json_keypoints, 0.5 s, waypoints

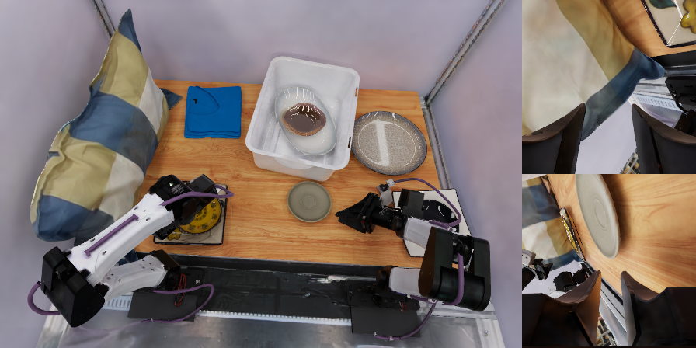R 215 -199 52, 44 76 -48, -24 -41 -88, 25. L 124 349 169, 27 59 -76, -55 -56 -63, 50. Camera -142 33 959, 47 2 -88, 6 -100 1
{"right": {"points": [163.2, -290.2, 108.9, 221.0, -189.3, 71.6, 210.0, -207.8, 31.9]}, "left": {"points": [91.2, 277.8, 259.9, 104.6, 329.2, 146.7, 142.8, 368.1, 190.6]}}

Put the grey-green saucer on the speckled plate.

{"right": {"points": [167.6, -275.5, 92.3, 226.5, -174.4, 56.7, 215.4, -193.1, 15.7]}, "left": {"points": [91.2, 277.9, 260.1, 104.5, 329.2, 146.8, 142.8, 368.3, 190.8]}}
